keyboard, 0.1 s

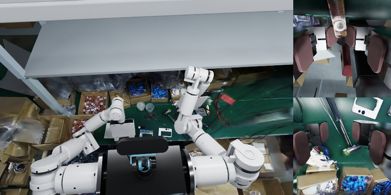R 227 1139 528, -18 98 -3, -97 -18 -16, 57. L -167 1284 340, 3 94 -35, 100 0 6, 21. Camera 1277, -1 86 52, 100 2 0

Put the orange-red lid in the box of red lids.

L> a1 r6 w1
